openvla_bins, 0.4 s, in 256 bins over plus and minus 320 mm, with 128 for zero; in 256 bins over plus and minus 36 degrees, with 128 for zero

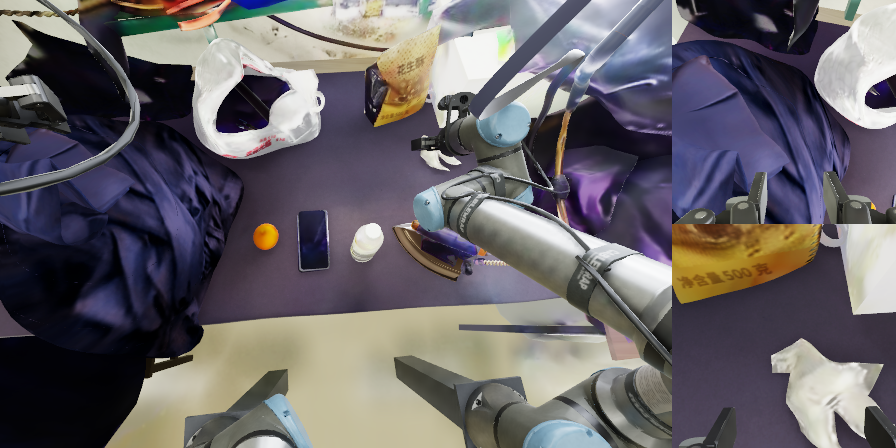R 265 -214 789, -6 -16 98, 100 -8 5, 88. L -363 -116 350, -18 -10 98, 94 -32 14, 43. Camera 745, 4 -32 -95

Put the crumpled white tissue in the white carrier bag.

135 126 132 127 125 126 255 128 128 128 128 128 128 122
